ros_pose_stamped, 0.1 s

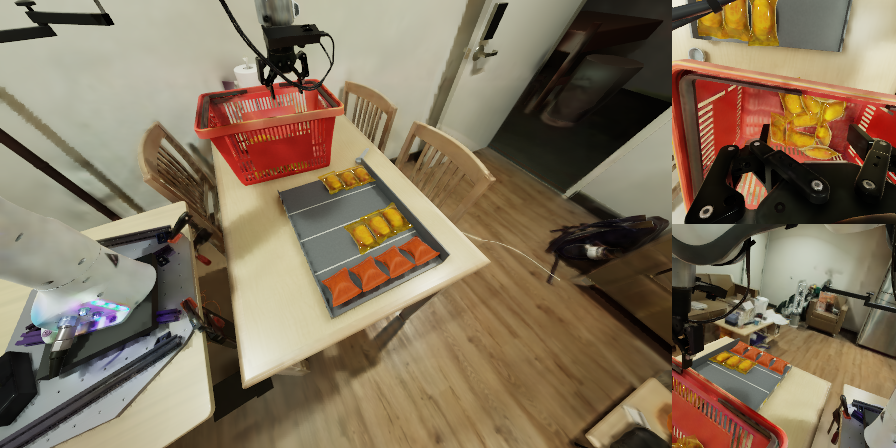R 593 283 308, -1 5 -100, -100 -2 1, 87. Camera 385 -421 575, 29 53 -80, 88 -48 -1
pose: {position: {x: 0.5928, y: 0.2830, z: 0.3080}, orientation: {x: -0.712, y: 0.701, z: 0.023, w: 0.016}}
gripper: {position: 0.0871}

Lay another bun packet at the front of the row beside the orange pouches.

pose: {position: {x: 0.5854, y: 0.3487, z: 0.2515}, orientation: {x: -0.710, y: 0.702, z: -0.030, w: -0.046}}
